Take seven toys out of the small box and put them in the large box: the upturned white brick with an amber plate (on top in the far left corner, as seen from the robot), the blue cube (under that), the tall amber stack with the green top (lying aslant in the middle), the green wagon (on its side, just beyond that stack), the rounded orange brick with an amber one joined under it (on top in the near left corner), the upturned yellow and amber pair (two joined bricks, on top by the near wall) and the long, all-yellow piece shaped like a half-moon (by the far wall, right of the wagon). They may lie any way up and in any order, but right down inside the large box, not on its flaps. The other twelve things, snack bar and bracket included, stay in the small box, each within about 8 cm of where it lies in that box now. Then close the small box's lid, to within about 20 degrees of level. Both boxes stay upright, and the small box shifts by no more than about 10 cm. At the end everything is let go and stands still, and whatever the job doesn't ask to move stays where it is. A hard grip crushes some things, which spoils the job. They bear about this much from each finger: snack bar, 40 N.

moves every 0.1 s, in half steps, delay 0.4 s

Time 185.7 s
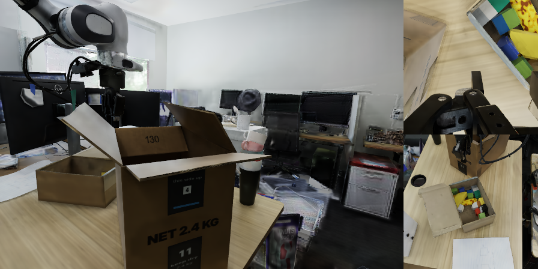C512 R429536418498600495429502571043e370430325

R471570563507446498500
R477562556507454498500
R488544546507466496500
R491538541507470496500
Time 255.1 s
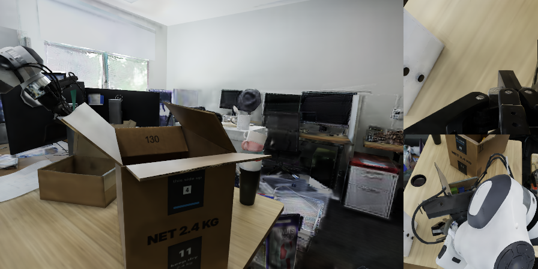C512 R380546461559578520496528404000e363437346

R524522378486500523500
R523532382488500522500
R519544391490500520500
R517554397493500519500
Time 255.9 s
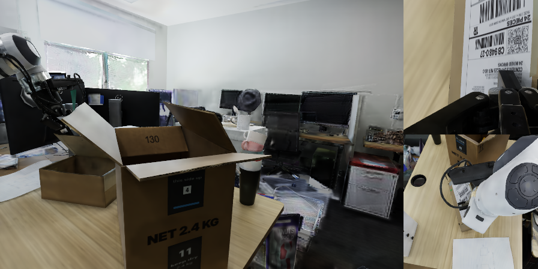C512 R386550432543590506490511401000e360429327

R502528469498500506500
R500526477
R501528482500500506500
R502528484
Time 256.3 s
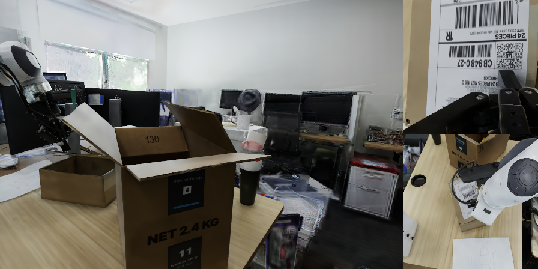C512 R388559423538592504489509401000e360429325

R506528485
R506526485
R506526487
R506524487
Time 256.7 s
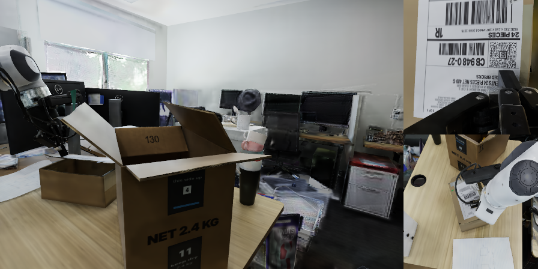C512 R387562421536593504490508401000e361429326

R505520489
R505514489
R505508491
R505506491
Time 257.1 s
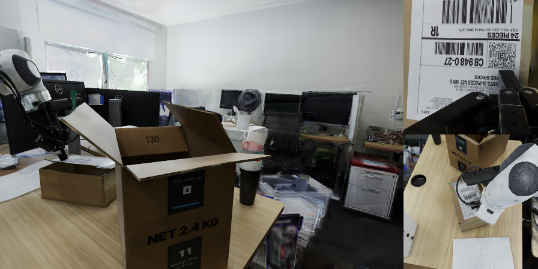C512 R387565420535594504490508401000e361429327

R506504491
R506504491
R504504493
R502502494
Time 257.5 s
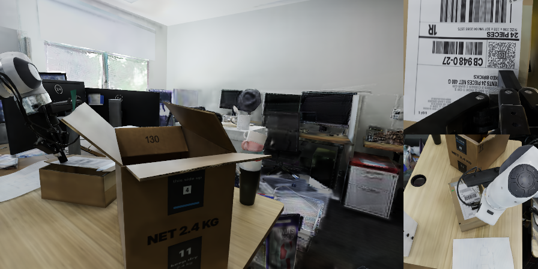C512 R387567420535594504491508401000e362430328

hold
hold
hold
hold
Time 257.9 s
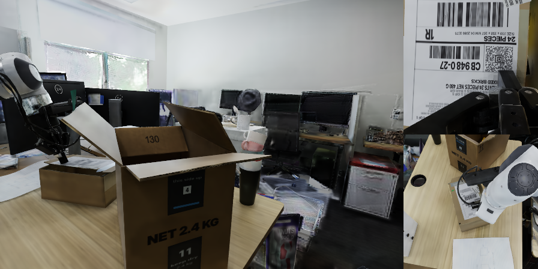C512 R388568419535594504489508401000e362430328

hold
hold
hold
hold
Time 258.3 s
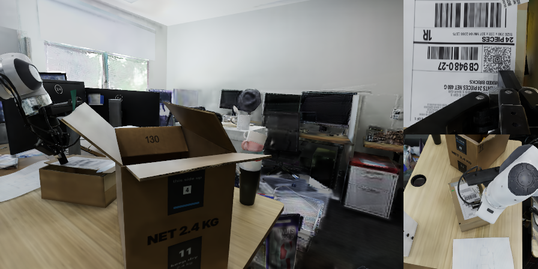C512 R388568419535594504489508401000e362430328

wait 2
R498450493498500499540
R495404488498500499540
R491362479498500499540
R489334472496498499540
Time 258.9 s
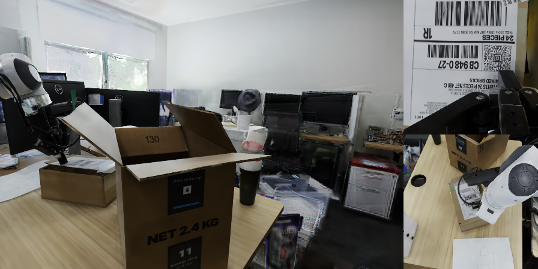C512 R388568419535594504489508401000e362430328

R488326468496498499540
R484328467496498501540
R487380472495498503540
R491432479495498503537
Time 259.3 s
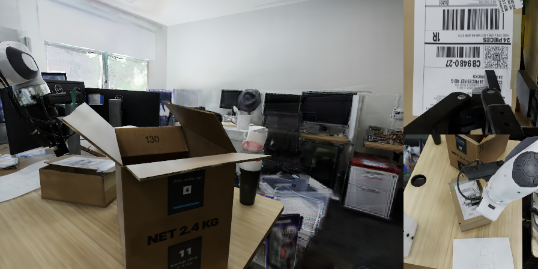C512 R387557419534594504488509401026e359428320

R493476486493496504527
R494500490490498506518
R494508492490498506508
R494508492490498506500
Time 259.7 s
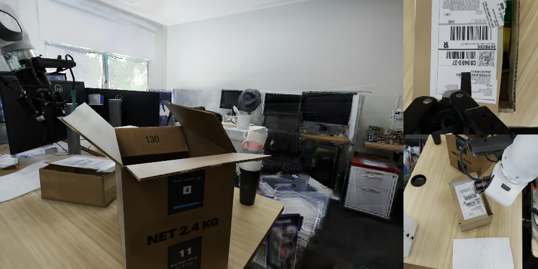C512 R386534416536593506488511401064e353428302

R495506497493498504500
R496504501495498503500
R497500505
R498498506
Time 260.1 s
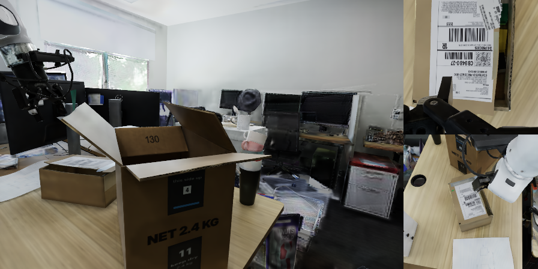C512 R386532415536593506488510401087e352428300

R498498506
hold
hold
hold
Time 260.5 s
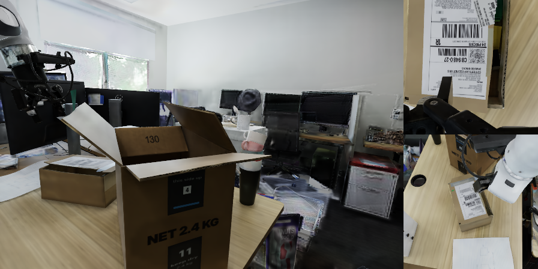C512 R385533414534594503489508401087e353428300

hold
hold
hold
hold
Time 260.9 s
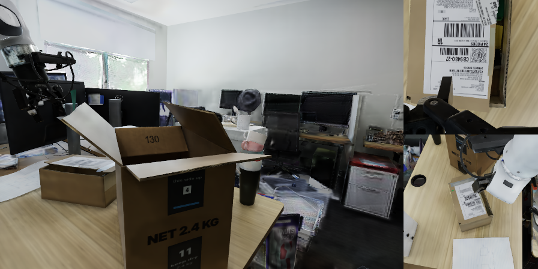C512 R385533415534594503489507401087e353428301

hold
hold
hold
hold
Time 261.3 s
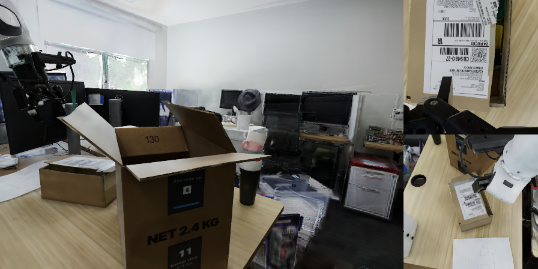C512 R385533415534594503489507401087e353428301

hold
hold
hold
hold
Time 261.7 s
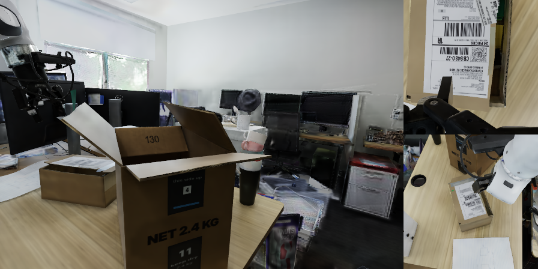C512 R385533415534594503489507401087e353428301

done
